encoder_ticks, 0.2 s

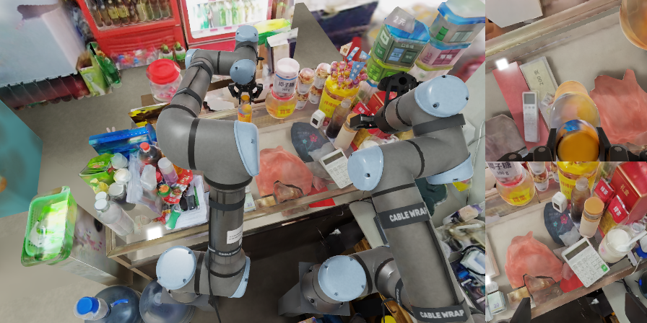R joints -73 -54 -111 -78 82 16, 375 -299 463, 46 -1 -89, -3 -100 0, 88. L joints -92 -119 -74 -77 90 -2, 679 75 229, 0 0 -100, -1 -100 0, 40. Camera -151 43 1097, 52 2 -85, 6 -100 1
1218,1429,782,1158,2979,2234,88,997,698,1201,1172,3074,2022,40

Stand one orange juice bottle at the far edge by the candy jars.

1218,1429,782,1158,2979,2234,88,983,648,1279,1142,3074,1752,0
